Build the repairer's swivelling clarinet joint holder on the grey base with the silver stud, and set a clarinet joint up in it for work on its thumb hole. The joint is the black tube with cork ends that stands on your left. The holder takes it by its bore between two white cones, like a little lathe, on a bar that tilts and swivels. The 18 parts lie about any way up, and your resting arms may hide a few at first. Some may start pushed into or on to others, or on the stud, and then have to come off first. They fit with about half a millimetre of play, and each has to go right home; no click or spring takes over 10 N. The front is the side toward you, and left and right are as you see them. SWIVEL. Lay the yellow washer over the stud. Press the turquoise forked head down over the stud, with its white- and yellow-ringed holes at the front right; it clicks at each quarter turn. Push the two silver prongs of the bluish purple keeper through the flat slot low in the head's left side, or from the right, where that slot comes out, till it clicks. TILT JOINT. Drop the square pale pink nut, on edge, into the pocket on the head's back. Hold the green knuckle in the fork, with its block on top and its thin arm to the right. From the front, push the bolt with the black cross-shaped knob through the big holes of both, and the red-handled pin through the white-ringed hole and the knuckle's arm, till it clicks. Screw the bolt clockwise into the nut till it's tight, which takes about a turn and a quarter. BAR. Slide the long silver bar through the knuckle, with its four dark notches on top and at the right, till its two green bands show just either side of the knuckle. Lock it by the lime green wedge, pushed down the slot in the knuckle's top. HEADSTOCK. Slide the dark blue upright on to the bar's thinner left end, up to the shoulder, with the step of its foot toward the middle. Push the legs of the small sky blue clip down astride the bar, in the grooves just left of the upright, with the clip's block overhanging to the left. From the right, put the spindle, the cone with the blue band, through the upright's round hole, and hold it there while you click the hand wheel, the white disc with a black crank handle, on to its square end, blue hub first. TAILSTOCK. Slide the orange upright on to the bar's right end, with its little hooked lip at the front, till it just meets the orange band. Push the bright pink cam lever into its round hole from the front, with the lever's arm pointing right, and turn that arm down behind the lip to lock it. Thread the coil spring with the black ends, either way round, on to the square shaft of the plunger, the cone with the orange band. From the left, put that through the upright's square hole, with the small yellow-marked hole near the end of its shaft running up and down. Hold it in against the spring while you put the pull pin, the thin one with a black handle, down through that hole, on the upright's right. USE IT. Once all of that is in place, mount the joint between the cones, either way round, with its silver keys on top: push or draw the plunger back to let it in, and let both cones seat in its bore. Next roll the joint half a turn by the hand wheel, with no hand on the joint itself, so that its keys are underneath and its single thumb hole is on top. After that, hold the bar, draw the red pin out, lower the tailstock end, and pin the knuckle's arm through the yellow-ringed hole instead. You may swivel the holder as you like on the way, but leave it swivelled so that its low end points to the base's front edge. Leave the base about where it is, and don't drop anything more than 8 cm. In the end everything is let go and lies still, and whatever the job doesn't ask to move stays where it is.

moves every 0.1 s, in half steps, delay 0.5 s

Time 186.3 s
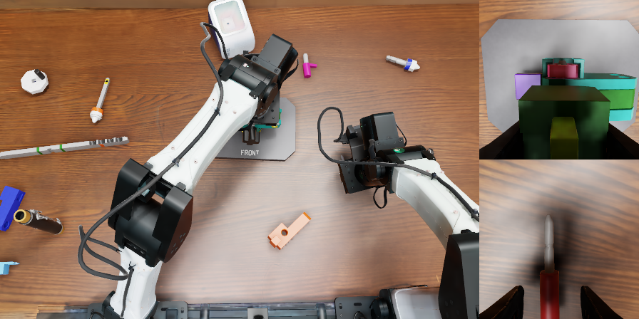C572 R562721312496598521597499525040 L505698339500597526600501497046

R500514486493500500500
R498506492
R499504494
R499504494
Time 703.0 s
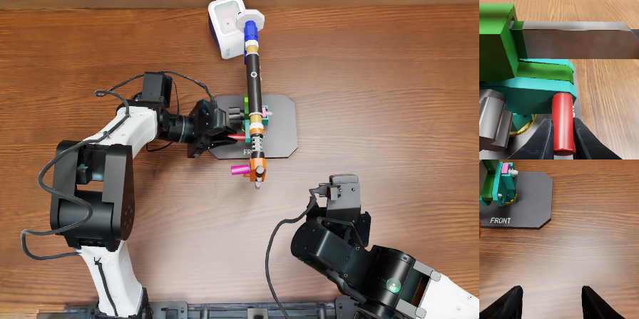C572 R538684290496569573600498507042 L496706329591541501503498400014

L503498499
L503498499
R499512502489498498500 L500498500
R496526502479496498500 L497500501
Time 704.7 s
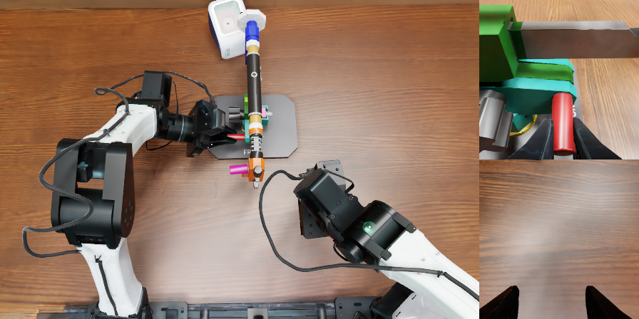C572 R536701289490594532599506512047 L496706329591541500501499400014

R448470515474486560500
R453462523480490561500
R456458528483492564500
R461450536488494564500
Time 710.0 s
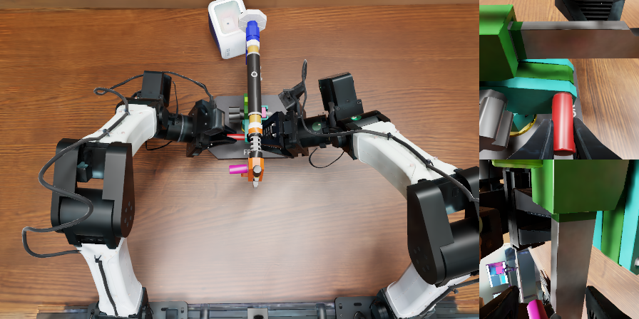C572 R505694322408539496538592504047 L496706329591540501501499400014

R502518497497502493500
R502516497496502495500
R502512497
R502508497
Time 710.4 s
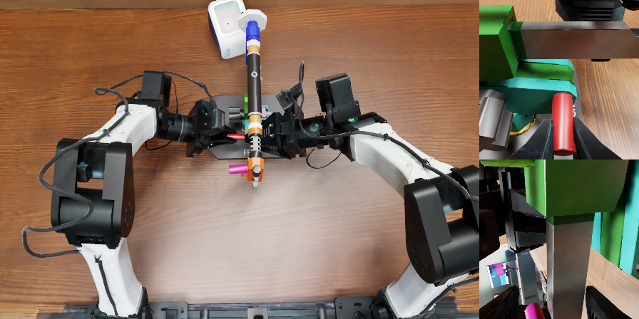C572 R504695321408539496539592503047 L496706329591540501501499400014

hold
hold
hold
hold
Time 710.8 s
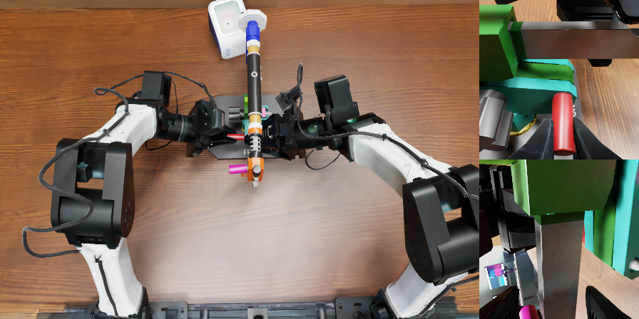C572 R504696321409540496540591502047 L496706329591540501501499400014

R500498500500500500460
R500498500500500500460
R500498500500500500475
R500498500500500500477
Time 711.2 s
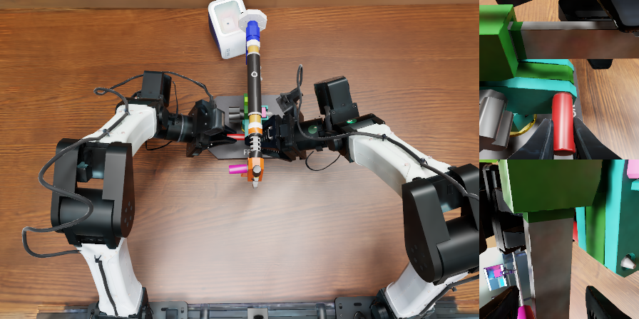C572 R505697321409541496541591501047 L496706329591540501501499400014

R499498502500500500477
R499498502500500500477
R499498502
R500498500
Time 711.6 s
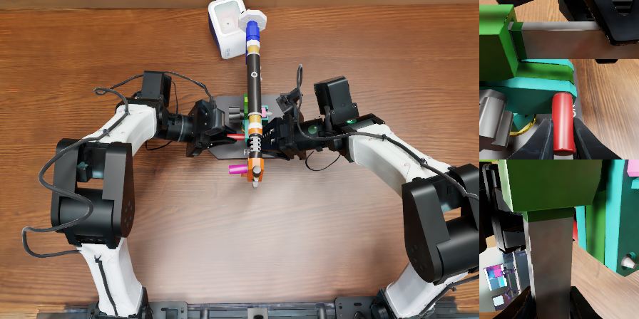C572 R505697321409541496541591500023 L496706329591540501501499400014

R500498500
hold
R504500505501502498490 L494500498
R507502507 L488500499
R509502508 L487500501
R510502510501504498490 L486500503
R510504510 L488500504
R509504508 L491500503
R504504505 L491500503
R502502504 L489500505
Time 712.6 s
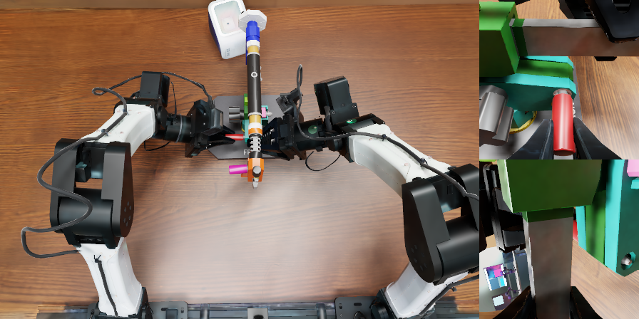C572 R505697321409541496541591500023 L495707329591540501502498400014

R503504502 L491500503
R503502502 L492500504
R503502502501502498490 L491500503
R503502502 L493502503
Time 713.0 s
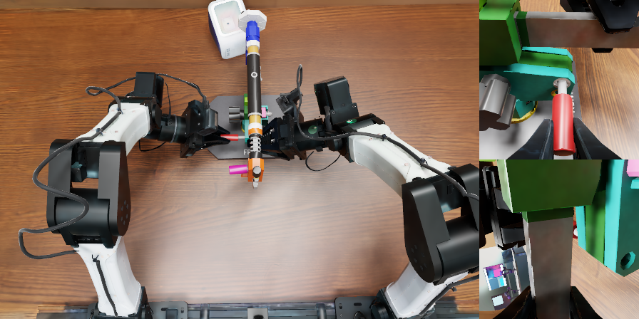C572 R505697321409541496541591501023 L492706328591541501502498400014

R502500501500500500490 L492502504
R500500500 L492500504
L493500503
L493500503
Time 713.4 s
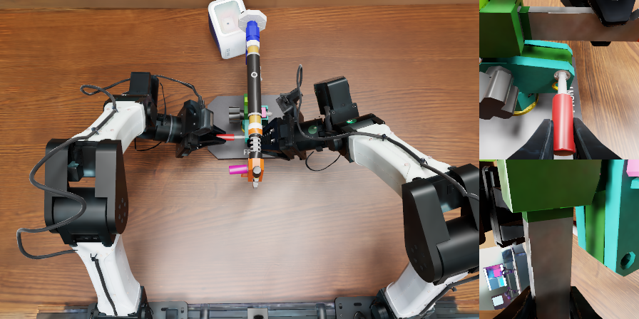C572 R505697321409541496541591501023 L490706328591541501502498400014

L491500503
L495502504
L492502504
L492502502
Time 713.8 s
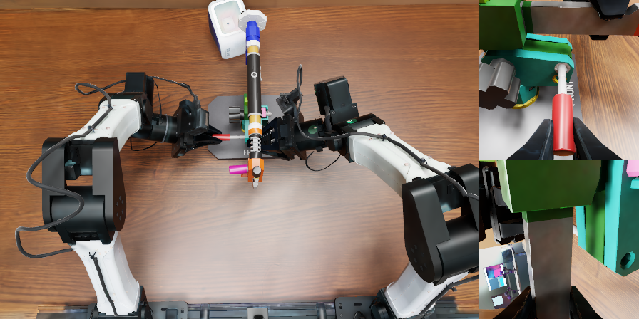C572 R505697321409541496541591501023 L488706328591541501502498400014

L493502503
L493502503
L492502502
L493502503
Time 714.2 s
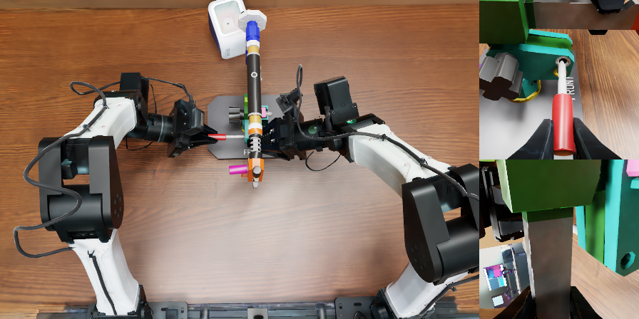C572 R505697321409541496541591501023 L486706329591541501502498400014

L498502503
L503502502
L506502502
L506502502
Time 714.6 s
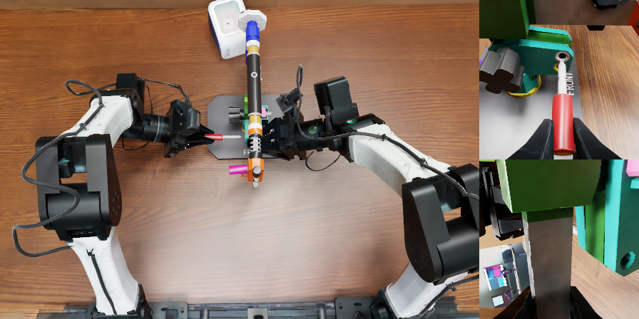C572 R505697321409541496541591501023 L484706328591541501502498400014

L506502502
L506502502
L506500499
L506498499
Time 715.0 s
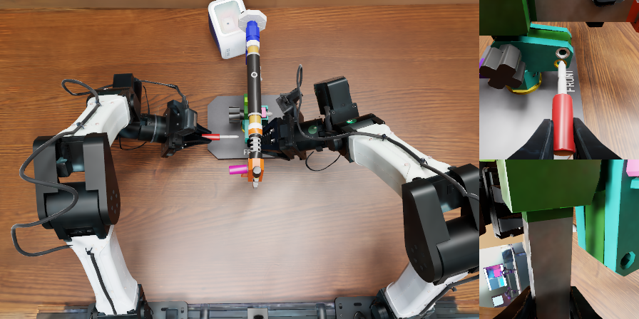C572 R505697321409541496541591500023 L483706329591541502502499400014

L506498499
L504498498
hold
R500502500503500499490 L502502501
